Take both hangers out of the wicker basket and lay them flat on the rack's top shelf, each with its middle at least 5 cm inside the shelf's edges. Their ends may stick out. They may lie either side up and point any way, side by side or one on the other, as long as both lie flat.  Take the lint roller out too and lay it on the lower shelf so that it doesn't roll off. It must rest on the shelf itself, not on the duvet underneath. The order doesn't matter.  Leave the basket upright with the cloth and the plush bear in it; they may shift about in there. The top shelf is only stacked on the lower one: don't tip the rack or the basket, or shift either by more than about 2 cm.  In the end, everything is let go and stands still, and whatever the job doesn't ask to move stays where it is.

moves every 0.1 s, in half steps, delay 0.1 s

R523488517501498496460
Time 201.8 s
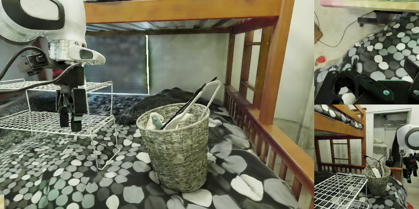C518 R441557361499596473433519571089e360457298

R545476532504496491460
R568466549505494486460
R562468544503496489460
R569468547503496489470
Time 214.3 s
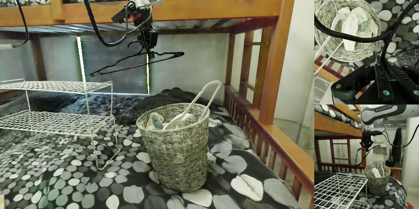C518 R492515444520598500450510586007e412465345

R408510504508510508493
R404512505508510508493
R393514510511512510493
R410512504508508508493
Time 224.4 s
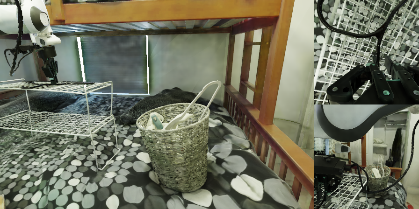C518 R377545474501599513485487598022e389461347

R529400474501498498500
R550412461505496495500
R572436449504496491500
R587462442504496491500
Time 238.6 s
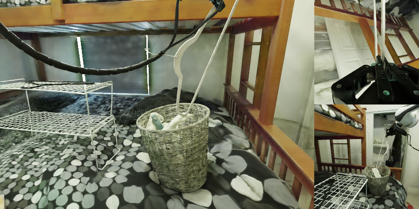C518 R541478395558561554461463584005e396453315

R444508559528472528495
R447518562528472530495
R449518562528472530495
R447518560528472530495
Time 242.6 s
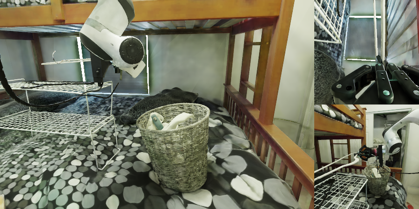C518 R450516464465510593497401510005e398455327

R470572555500504502495
R465578560503502503495
R477568547
R487576538
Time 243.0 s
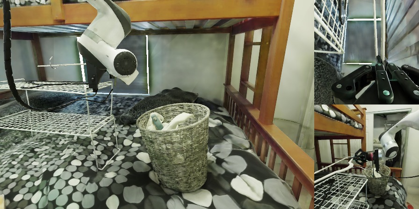C518 R443523470463507593500400508005e399457332

R499574529
R502572526
R505560521500504500495
R506556517
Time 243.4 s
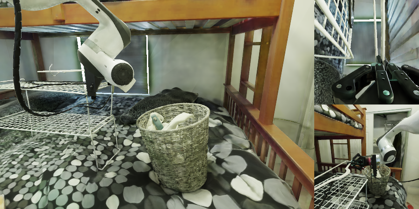C518 R440530473463507593500400508005e401458336

R510552514
R510552514
R511550512
R511548512
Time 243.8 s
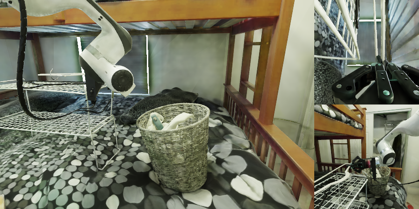C518 R440534474463507593501400508005e402459339

R511546512
R511544510
R513544509
R513538509
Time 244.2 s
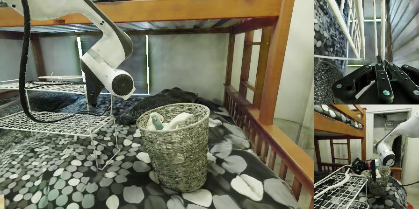C518 R439538474463507593501400508005e403460340

R513534509
R513528509
R513526509
R513524509
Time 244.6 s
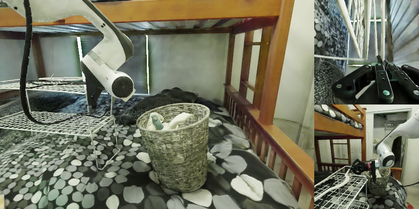C518 R439539474463507593501400508005e403461341

R513524509
R512524507
R510518508
R508508506
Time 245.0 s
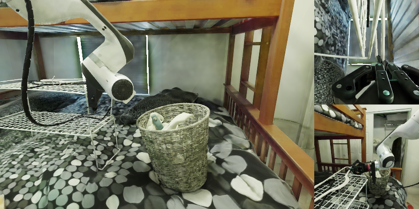C518 R440542474464507593501400508005e404461342

R504500507
R501496506
R500496502
hold
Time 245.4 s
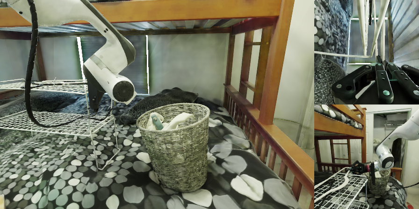C518 R441542475464507593500400508005e405462343

hold
hold
hold
R500500498500500500529
R500500498500500500529
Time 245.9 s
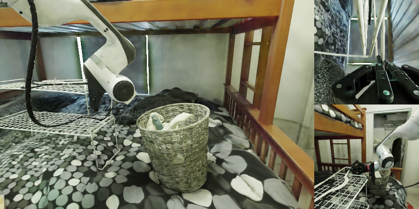C518 R441542475464507593500400507006e405462343

R500502498500500500526
R500500498500500500517
R500500498500500500508
hold
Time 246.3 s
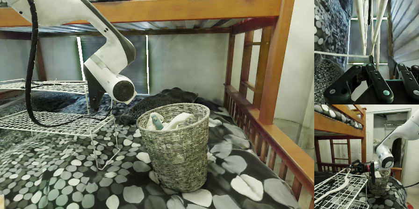C518 R441542475464507593500400507034e405462343

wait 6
R509498471
R521494443498500500500
R523492433
R528462415485498499500
